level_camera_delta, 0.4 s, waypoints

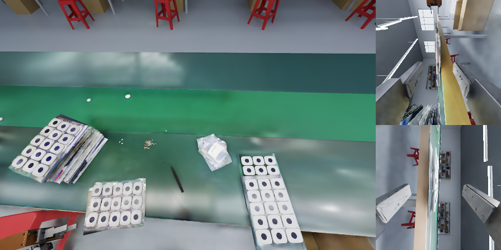R 300 598 -151, -41 3 91, -2 -100 3, 67. L -455 618 -60, 96 3 29, -3 100 -1, 40. Base. Camera 626, -3 86 50, 100 4 0

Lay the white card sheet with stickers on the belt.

R479515549502500501499 L553504518500500499500
